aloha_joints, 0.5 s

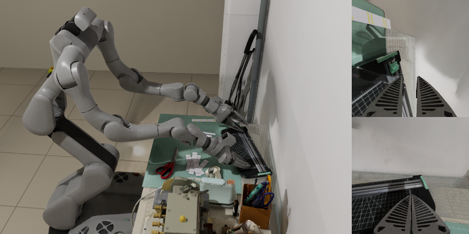R joints -28 -4 -14 -73 12 -38 -7, 760 -130 31, 81 10 -58, 13 -99 0, 0. L joints 33 2 18 -80 -95 -17 39, 749 134 72, 83 -2 -56, 56 -1 83, 34. Camera 571 -1553 1266, -9 82 -56, 99 10 0
[0.584, 0.032, 0.321, -1.398, -1.660, -0.292, 0.688, 0.28, -0.496, -0.063, -0.252, -1.278, 0.214, -0.671, -0.114, 0.00]

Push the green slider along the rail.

[0.679, 0.162, 0.227, -1.520, -1.756, -0.170, 0.683, 0.29, -0.492, -0.062, -0.250, -1.276, 0.216, -0.682, -0.115, 0.00]
